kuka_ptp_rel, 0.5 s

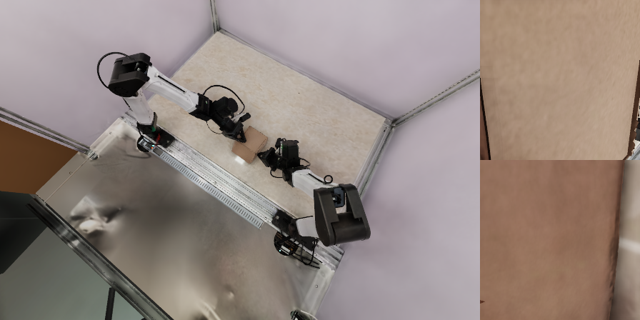R joints 44 92 30 15 -31 58, 190 -96 38, 6 78 -63, -1 -63 -78, 0. L joints -55 101 51 6 22 -66, 197 2 71, 6 -76 -65, 0 -65 76, 0. Camera -81 -171 819, 24 17 -96, 57 -82 0

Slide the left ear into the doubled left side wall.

R: PTP_REL {A1 0.83, A2 -1.38, A3 -0.94, A4 -0.13, A5 0.59, A6 0.71}
L: PTP_REL {A1 -0.05, A2 0.02, A3 0.04, A4 -0.02, A5 -0.04, A6 -0.05}
